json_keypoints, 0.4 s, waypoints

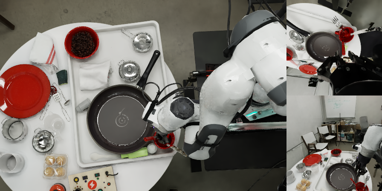R 390 104 205, 23 7 -97, -29 96 0, 44. Camera 444 244 1497, -2 -22 -98, -100 8 0
{"arm": {"points": [362.7, 96.5, 321.9, 399.2, 73.7, 205.4, 380.5, 135.2, 205.2]}}

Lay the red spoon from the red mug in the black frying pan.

{"arm": {"points": [365.6, 112.4, 318.1, 402.1, 90.2, 201.4, 384.1, 152.1, 201.8]}}
